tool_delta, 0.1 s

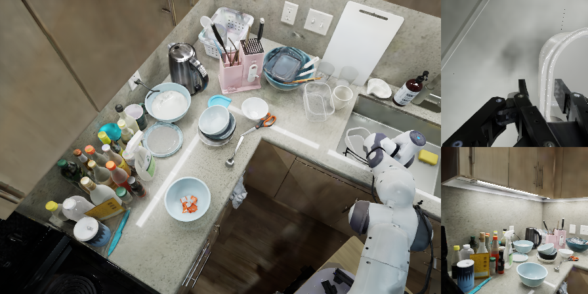R 756 1284 594, -4 99 16, -19 -17 97, 36. Camera 1331, 0 89 46, 100 0 0

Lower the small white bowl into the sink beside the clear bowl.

R501501499500500500500
